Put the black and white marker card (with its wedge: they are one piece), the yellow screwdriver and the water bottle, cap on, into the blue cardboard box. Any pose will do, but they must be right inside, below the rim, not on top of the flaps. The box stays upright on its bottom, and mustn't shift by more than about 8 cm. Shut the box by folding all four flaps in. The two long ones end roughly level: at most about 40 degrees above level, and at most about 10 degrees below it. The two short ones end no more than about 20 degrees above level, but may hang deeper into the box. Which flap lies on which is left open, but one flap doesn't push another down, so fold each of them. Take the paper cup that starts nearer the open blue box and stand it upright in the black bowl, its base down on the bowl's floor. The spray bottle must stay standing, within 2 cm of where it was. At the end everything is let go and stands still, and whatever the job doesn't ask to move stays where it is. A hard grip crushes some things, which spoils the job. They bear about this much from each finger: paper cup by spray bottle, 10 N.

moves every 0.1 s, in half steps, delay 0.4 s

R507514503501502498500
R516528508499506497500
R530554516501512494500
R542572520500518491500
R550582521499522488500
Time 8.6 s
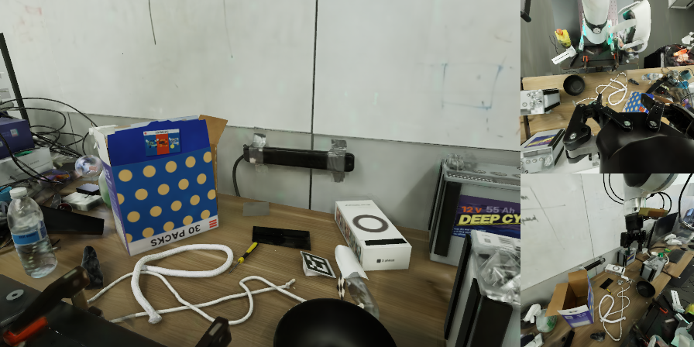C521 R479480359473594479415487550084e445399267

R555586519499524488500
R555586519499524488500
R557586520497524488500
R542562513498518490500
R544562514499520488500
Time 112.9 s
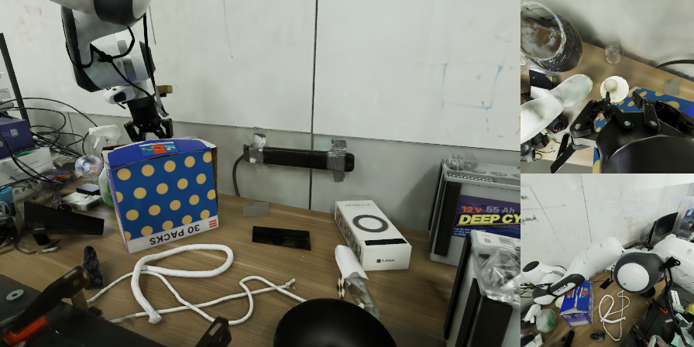C521 R423568476509598516599493487052e446469355

R499500506
R499500506
R500500504
R500502504
R500502504
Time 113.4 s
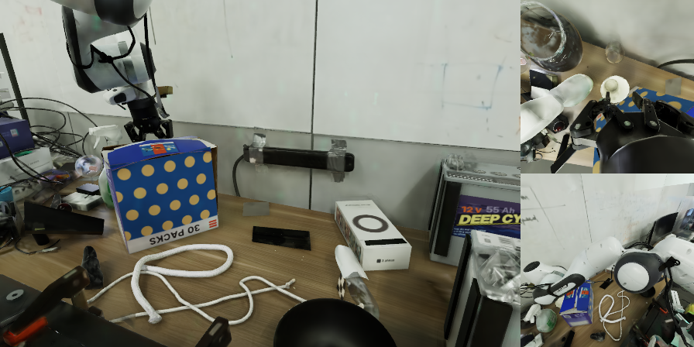C521 R423568477509598517599494487052e446469355

R498502504
R498502504
R499504502
R497504501
R497504501
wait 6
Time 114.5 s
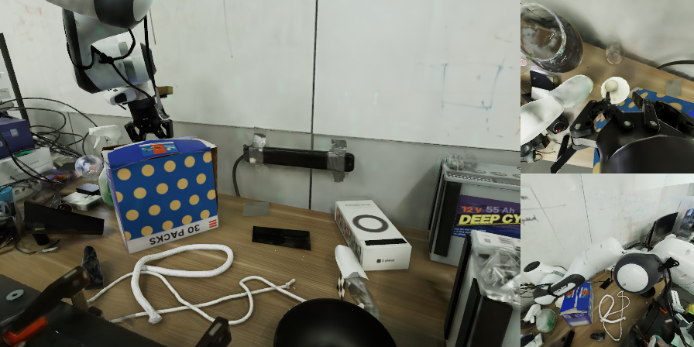C521 R423568477508598517599494487052e446469355

R501514498
R501528498
R501554498499500502500
R502570501
R500558504503500504500
R500554509
R499546511
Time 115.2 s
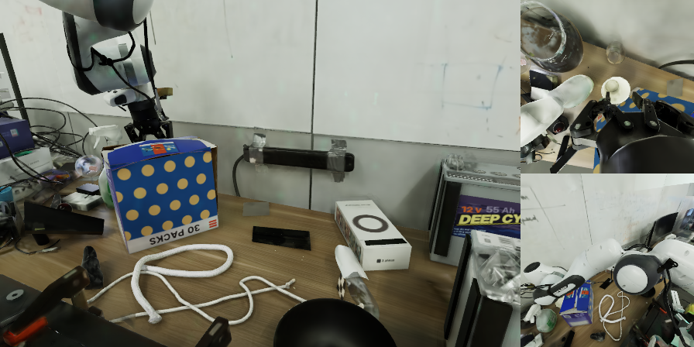C521 R423569477508598517599494487052e446470355

R499530511
R499526511
R498526510
R499526511
R499528511e500538500
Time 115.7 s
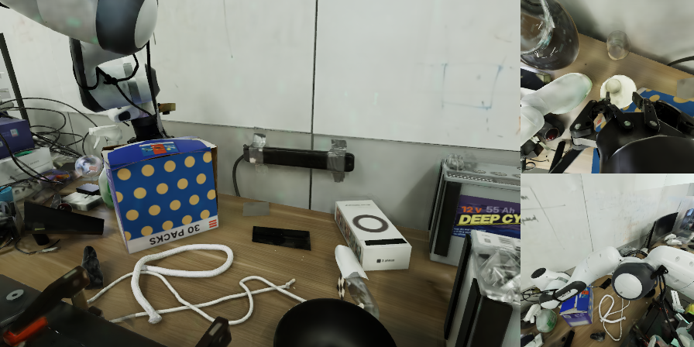C521 R423581476507598516599495487052e446478356

R500526509e501536498
R500522509
R504520506
R506516507
R506514507
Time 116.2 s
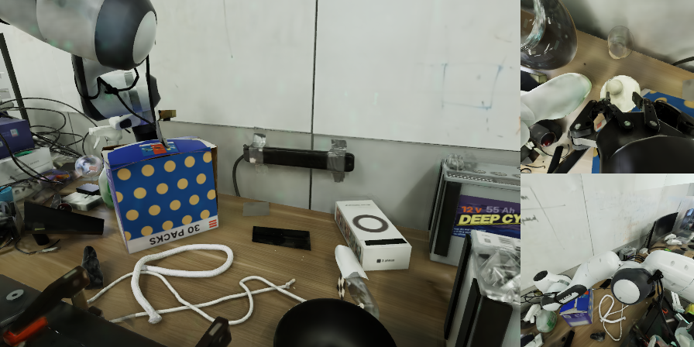C521 R423586476507598516599495488052e445482356

R504510506
R502506505
R499502506
R499498506
R499498506
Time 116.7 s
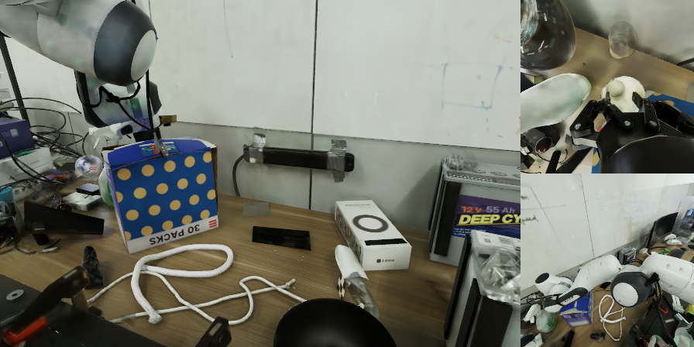C521 R423590477507598517599495487052e444487356

R500498504
hold
hold
hold
hold
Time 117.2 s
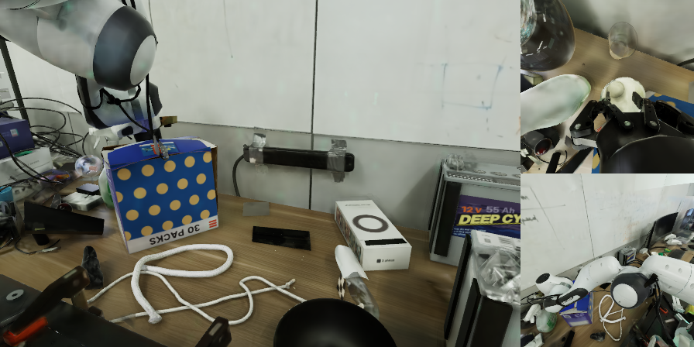C521 R423590477507598517599495487052e444488356

hold
hold
hold
hold
hold
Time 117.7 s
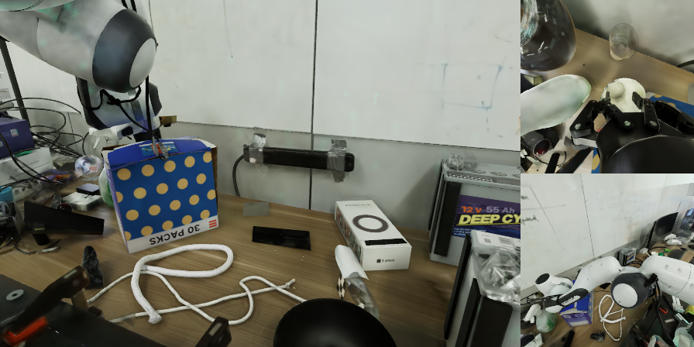C521 R423590477507598518599495488052e444488356

R498506499
R499510497
R498510499
R500506500
hold
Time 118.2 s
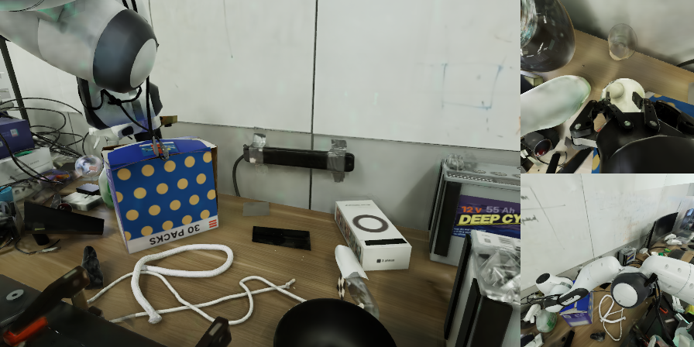C521 R423590478507598518599496487052e444488356

R500500504
R500498504
R500498504
R500500504
hold
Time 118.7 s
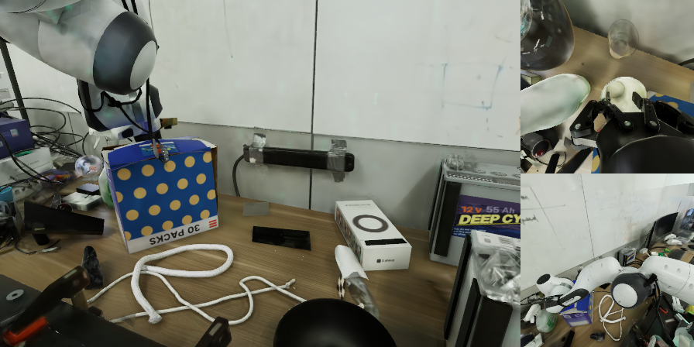C521 R423592477507598517599496487052e444489356

hold
hold
hold
R497500501
hold
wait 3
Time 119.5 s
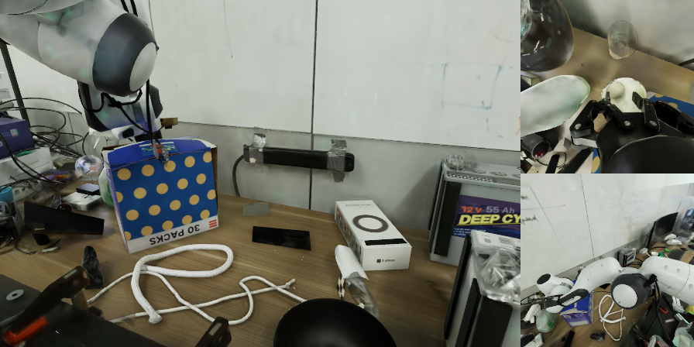C521 R423592477507598518599496487052e444489356

R500504500
R500510500
R500510500
R502508501
R502506501
R502506501
R503506499
R501506498
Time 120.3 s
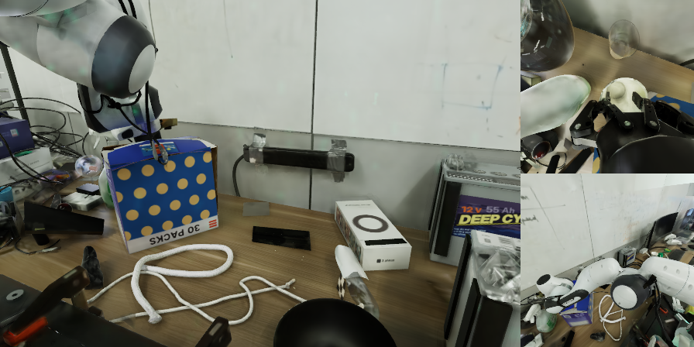C521 R423592477507598518599496487052e444490355

R502506496
R504506497
R504504497
R504504497
R502504496
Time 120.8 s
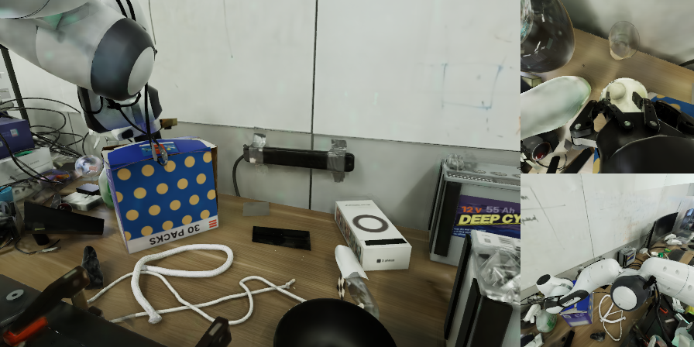C521 R422592478507598518599496487052e443491355

R502504496
R502504496
R502490496498500499493
R502476496498500499493
R502460496498500499495
R496444498
R495444497499500502510
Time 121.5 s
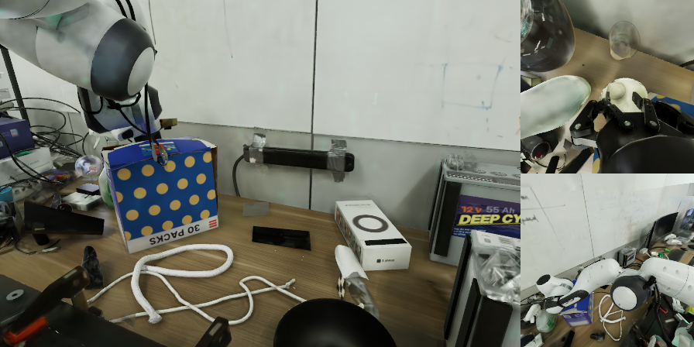C521 R423592478507598518599496487052e443491355

R495450496497500501510
R498462490496500503508
R499470488
R497474488
R496472489
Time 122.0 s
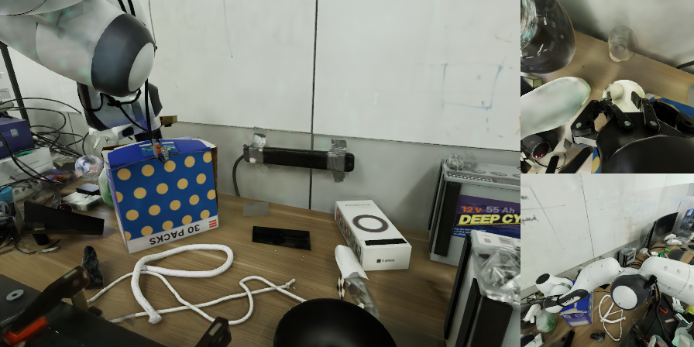C521 R423590478507598519599495488048e443489356

R493474488
R489484486
R488498483
R490508484
R493512488
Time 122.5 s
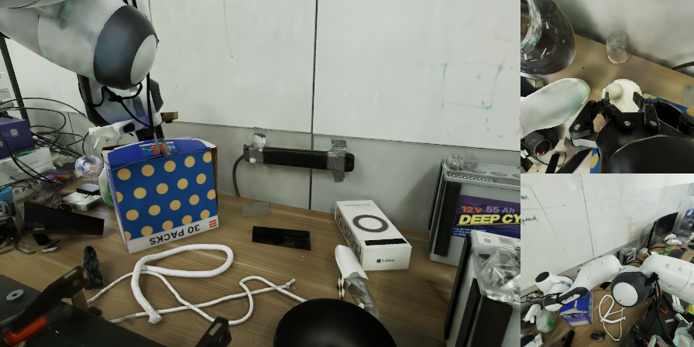C521 R424587479507598519599495488056e444487356

R498510495
R500504500
R502500505
R502498505
R501498507
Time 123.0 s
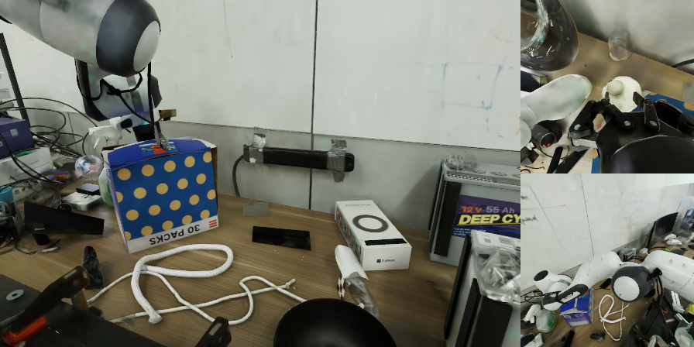C521 R423585477506598517599496488056e446483356

R499498506
R499498506
R500500504
hold
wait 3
R499510502
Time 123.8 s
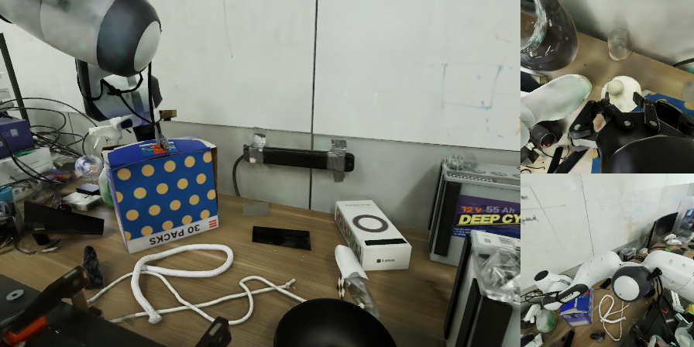C521 R423585477506598517599496487056e446483356

R499516502
R499522502
R497526501
R496524503
R496522505
R497522505
R497518505
R499514506
R499510506
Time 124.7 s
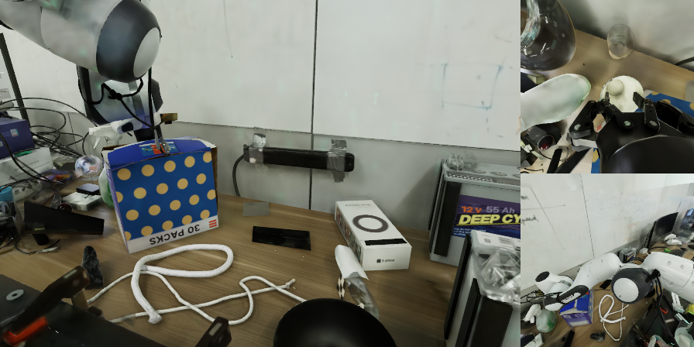C521 R423588477506598517599496487056e446485356

R499506506
R498506504
R498506504
R498506504
R499506502
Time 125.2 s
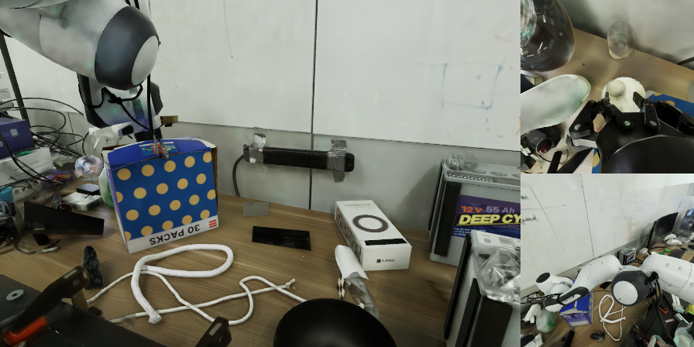C521 R423590477506598517599496486056e445487356

R500506500
R501504498
R501504498
R501504498
hold
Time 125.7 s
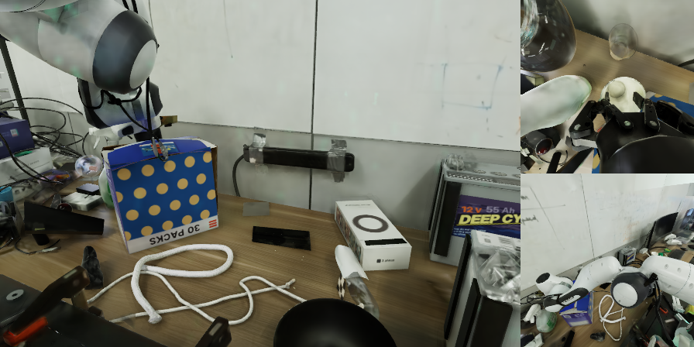C521 R423590478506598518599496487056e444488356

hold
hold
R499506497
R499512497
R499512497
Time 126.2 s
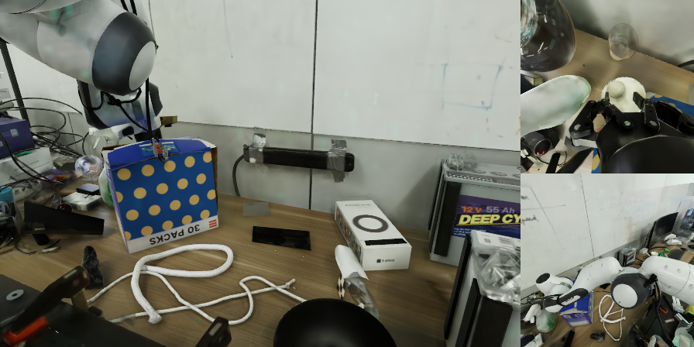C521 R423590478506598518599496488056e444489356

R499510497
R496510498
R497510496
R496508498
R497508496
R497508496
R497508496
R497508496
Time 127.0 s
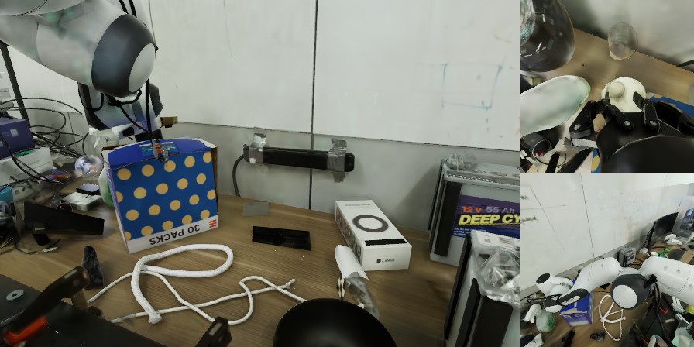C521 R423591478507598517599496488056e444490356

R497508496
R497508496
R496508498
R496508498
R497510496
R497514496
R497514496
R497514496
R497512496
R497512496
R497500496
R497488496
R497462496
R497438496
R497392496
R500350496
R506348492
R509364485
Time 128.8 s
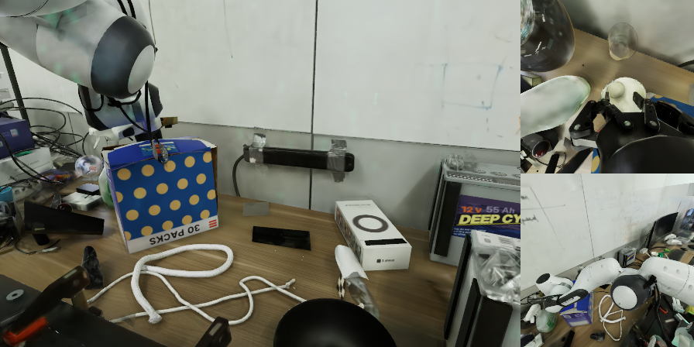C521 R423591478507598517599496488055e444489356

R511408476
R509446476
R507472475
R508480479
R506478483
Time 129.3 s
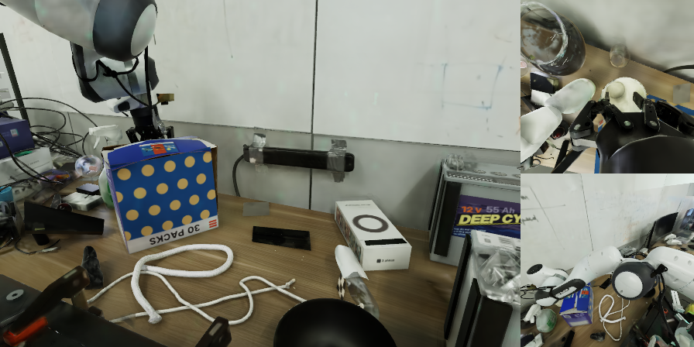C521 R422572480506598519599496489055e445478356

R508472488
R505472489
R500484487
R495500482
R491514482
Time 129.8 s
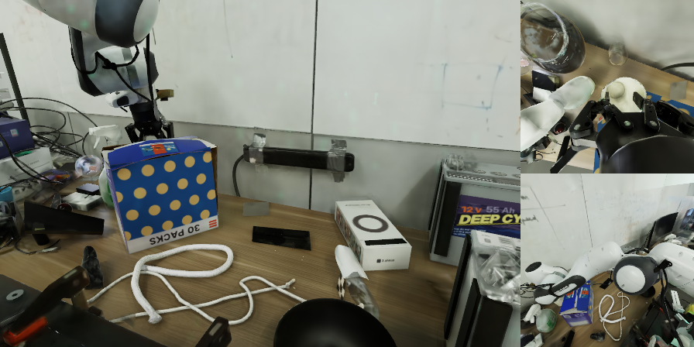C521 R422570479506598518599496488055e447473356

R493518488
R496512498
R500504504
R502498510
R502498510
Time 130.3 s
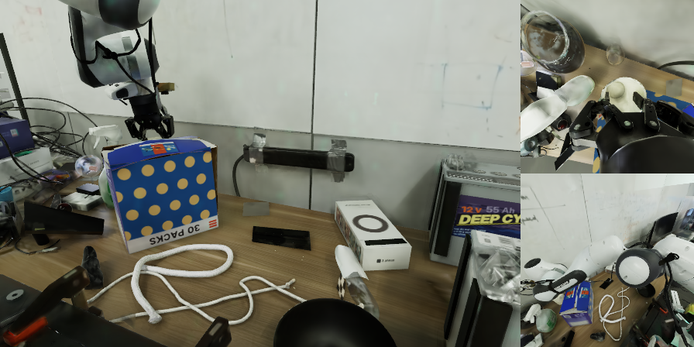C521 R423566477506598517599496487055e449469355

R500498509
R500498509
R499500506
R499500506
R498502504
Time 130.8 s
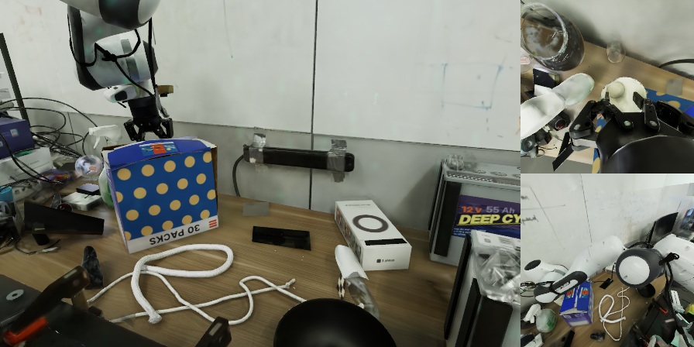C521 R423567476506598517599496488055e449469355

R498502504
R498504504
R498504504
R497504501
R497506501
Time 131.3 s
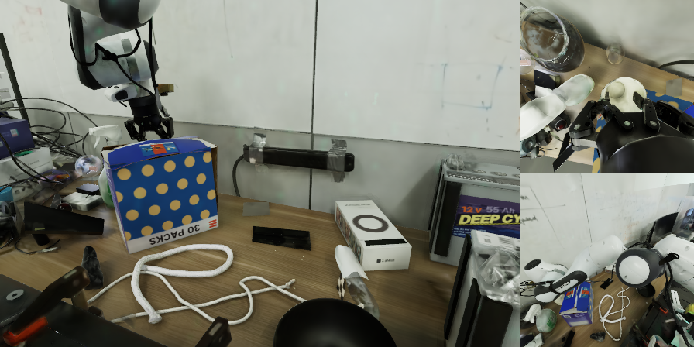C521 R423566477506598517599496487055e449469355

R497506501
R497504501
hold
hold
hold
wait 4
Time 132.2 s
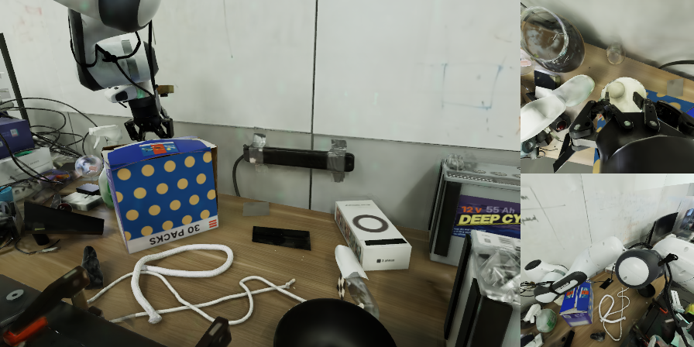C521 R423567477506598517599496487055e449469355

R500482500
R500464500
R501420498499514502500
R503382495496530503500
R506352487493544506500
R504336482491554509500
R501336478491556509500
R500342476491558509500
R505362467491560509500
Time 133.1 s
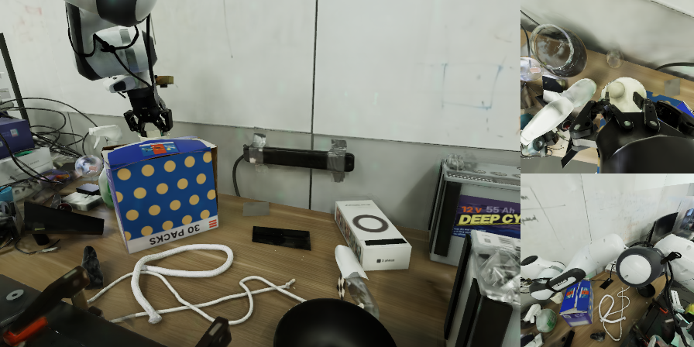C521 R423558480506598519598498481055e448467355

R510378460491560509500
R524402445491560509500
R534420432491560509500
R548446412490558506500
R560466396489556506500
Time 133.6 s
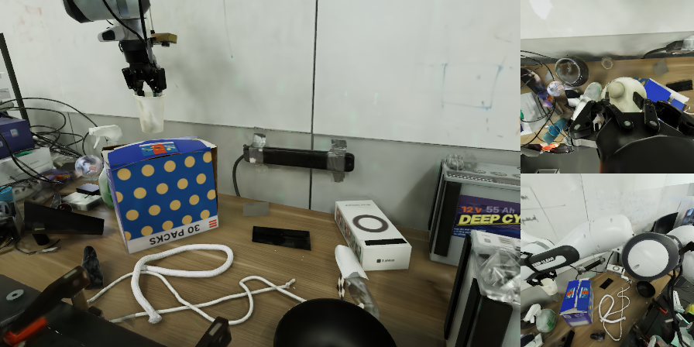C521 R423529479505599515587503451055e447456352

R551482400490544502500
R551496396492540503500
R551508391493540501500
R554514386493540501500
R559518380495542502500
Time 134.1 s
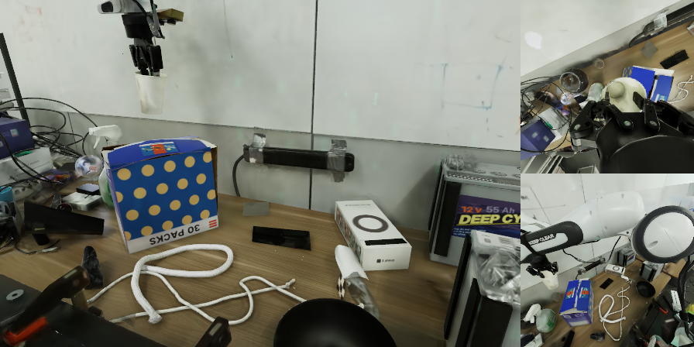C521 R429516472504599511566506425055e451444347

R560516376495542502500
R564516373495544502500
R549510395496534500500
R548510397496534498500
R549512395496536500500
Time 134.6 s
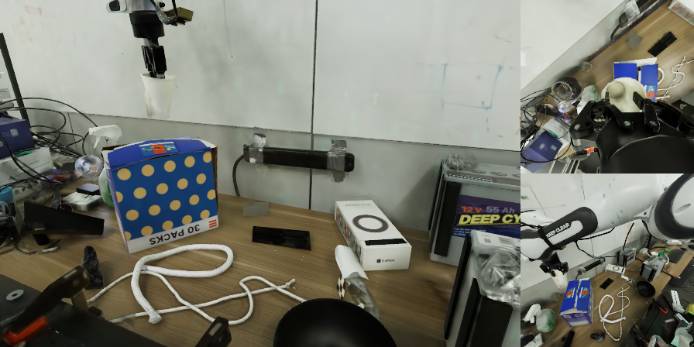C521 R437518461503600507550504413055e458433340

R555516387496540500500
R549510406497532501500
R552510403498534499500
R554512399498536499500
R559514389498542499500
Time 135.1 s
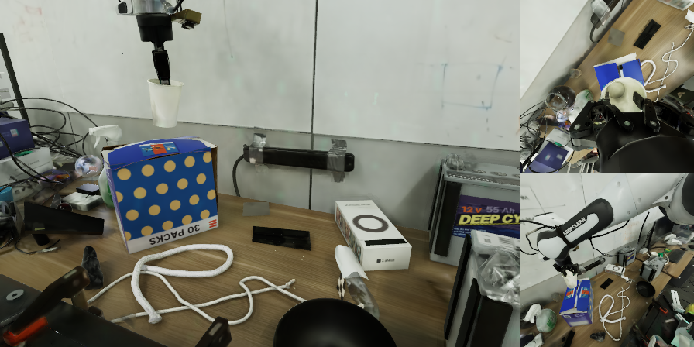C521 R446521446503600504531503405055e461422329

R549510406498534499500
R552510403498534499500
R554510399498538499500
R560514391498542499500
R550510408498534499500
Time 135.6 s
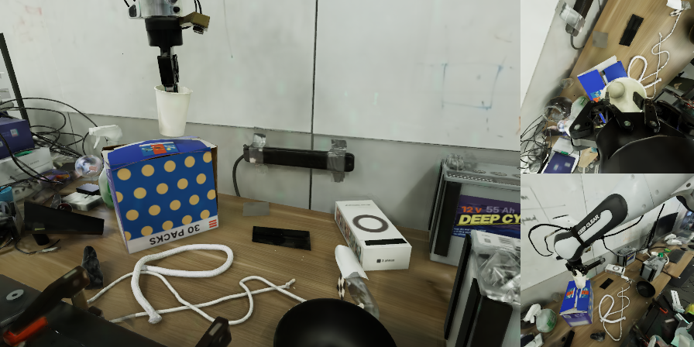C521 R453524434502600501514501401055e462416321

R551510405496534498500
R553510401496538498500
R557514392498542499500
R546510411499534497500
R549510406499536497500
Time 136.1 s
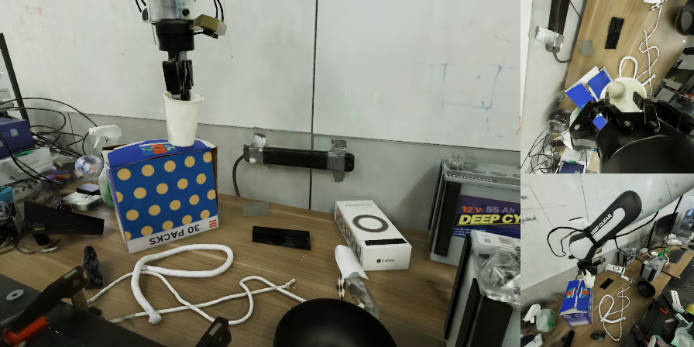C521 R461527422501600499497499400055e461411314

R550510402499538497500
R556514394498542499500
R546510411498534499500
R548510408497536496500
R549510406497540496500
